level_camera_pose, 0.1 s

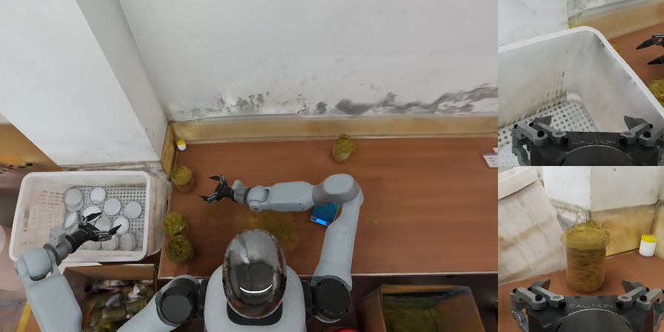R -233 1182 614, -85 35 39, 42 0 91, 101. L -566 1075 419, 39 58 72, 86 4 -50, 101. Camera 1273, -2 85 52, 100 2 0
R442796404415535539542500591101 L358769355539558572586504450101

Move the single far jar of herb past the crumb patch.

R439797405415535539542500591101
